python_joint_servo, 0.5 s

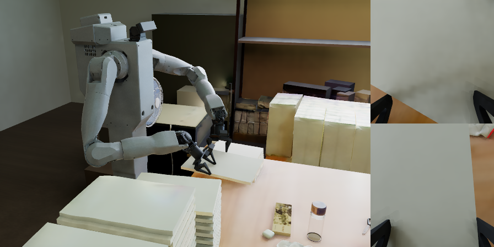R joints -6 -33 36 109 -69 -29 -48, 551 -135 276, 71 10 -70, -3 -99 -17, 90. L joints 59 50 -91 -97 59 35 17, 538 69 281, 13 -56 -82, -90 -42 14, 90. Camera 935 -1673 1098, -31 89 -34, 95 32 0
right.servo_j([-0.105, -0.580, 0.627, 1.896, -1.207, -0.515, -0.831])
right.gripper.move(0.090)
left.servo_j([1.034, 0.877, -1.590, -1.701, 1.033, 0.609, 0.302])
left.gripper.move(0.090)

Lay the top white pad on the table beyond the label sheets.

right.servo_j([-0.119, -0.462, 0.691, 1.740, -1.102, -0.445, -0.669])
right.gripper.move(0.089)
left.servo_j([0.946, 0.811, -1.572, -1.578, 0.942, 0.472, 0.429])
left.gripper.move(0.089)
